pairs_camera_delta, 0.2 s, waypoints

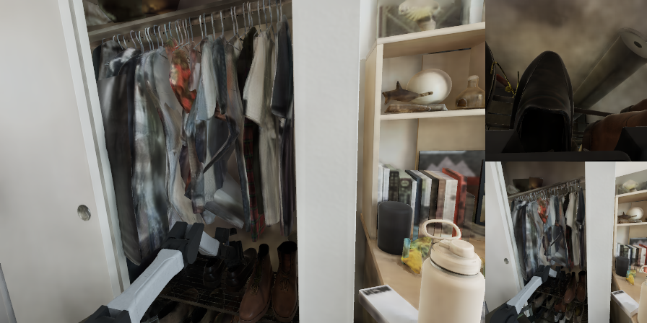R -3 478 1078, 49 39 78, 86 -34 -38, 34. Camera 492, -6 -98 -18

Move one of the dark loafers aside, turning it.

position x=-2 y=+5 z=-2 rotation rx=-0.6 ry=-0.5 rz=+0.3 grip=+1
